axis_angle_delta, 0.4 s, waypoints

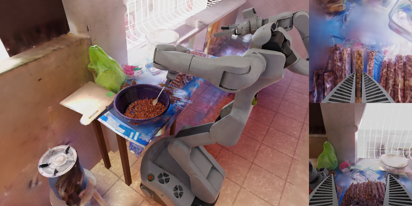R 272 -331 429, 93 -1 -36, 0 -100 1, 119. L 505 -136 57, 33 -17 -93, 7 -98 20, 11. Camera -62 892 916, 41 -63 -66, -84 -55 0

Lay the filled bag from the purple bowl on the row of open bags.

left position: 0.2 -0.1 -0.9; rotation: -0.46 -0.62 0.64 0.5; gripper: 0.8
